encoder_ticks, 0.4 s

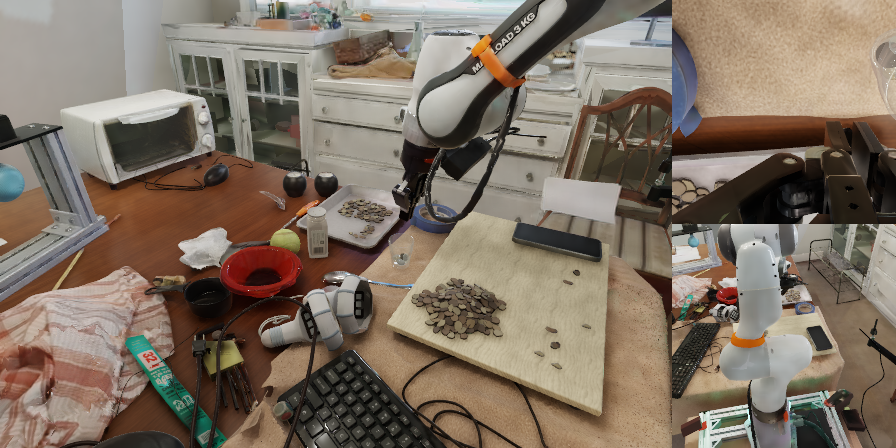R joints 1 26 -14 -114 8 149 -11, 635 -148 105, 15 -6 -99, 12 99 -4, 10. Camera 382 535 501, 46 -73 -51, -85 -53 0
2055,2347,1891,752,2139,3742,1919,10

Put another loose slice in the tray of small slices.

2018,2490,1921,972,2165,3685,1899,0
